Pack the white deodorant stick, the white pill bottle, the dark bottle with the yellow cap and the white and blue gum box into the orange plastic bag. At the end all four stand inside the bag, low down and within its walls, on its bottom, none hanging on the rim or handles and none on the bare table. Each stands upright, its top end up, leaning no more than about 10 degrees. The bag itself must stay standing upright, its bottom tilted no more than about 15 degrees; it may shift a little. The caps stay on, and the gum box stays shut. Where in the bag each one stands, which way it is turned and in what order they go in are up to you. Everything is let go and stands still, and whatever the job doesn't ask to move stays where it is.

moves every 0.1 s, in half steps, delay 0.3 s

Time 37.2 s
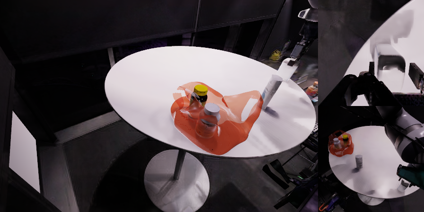C538 R653567415501600499422500438054e644436317

R497512513
R499506513
R501502510
R500498506
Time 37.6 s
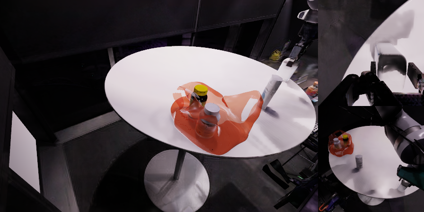C538 R653568416500600500421500439052e644437317

hold
R499498498498500501460
R499498496498500501460
R500498494498500501460
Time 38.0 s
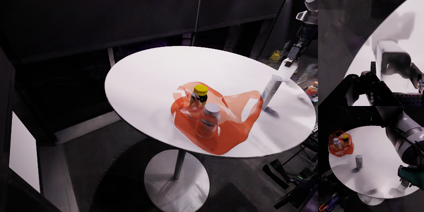C538 R653569417500600501420501439052e644438318

R500500494498500501460
R500500494498500501460
R500500494498500501460
R500500494
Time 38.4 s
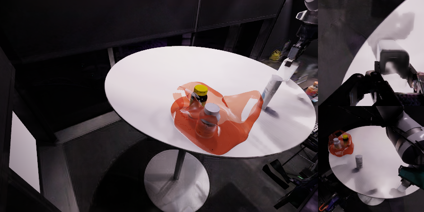C538 R653569418500600501420501440041e644438318

R500500494
R499500496
R499500496
R499486496
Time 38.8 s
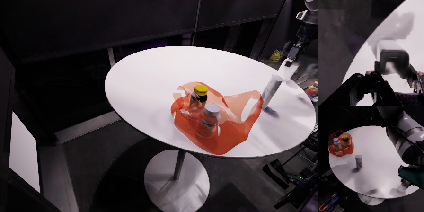C538 R653569418500600500420500440041e644438318

R499472496
R496432495500502500490
R492394494502506499490
R471358477502516499490
